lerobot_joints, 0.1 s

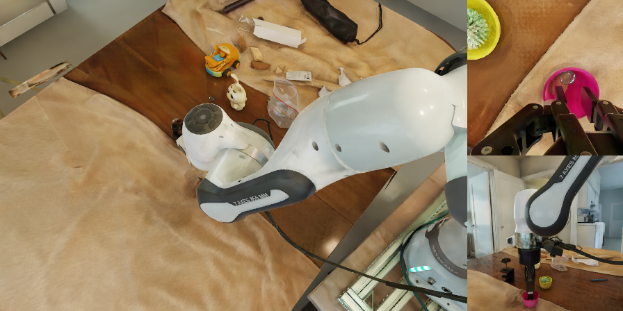R joints 55 26 -22 -122 17 145 -23, 477 310 47, -1 0 -100, -71 70 0, 25. Camera 186 478 896, 36 -28 -89, -65 -76 -2
{"j1.pos": 55.3, "j2.pos": 26.1, "j3.pos": -22.0, "j4.pos": -122.4, "j5.pos": 16.6, "j6.pos": 145.3, "j7.pos": -23.4, "grip.pos": 28}

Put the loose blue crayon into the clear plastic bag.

{"j1.pos": 56.8, "j2.pos": 20.2, "j3.pos": -25.5, "j4.pos": -125.2, "j5.pos": 11.9, "j6.pos": 139.5, "j7.pos": -21.2, "grip.pos": 28}
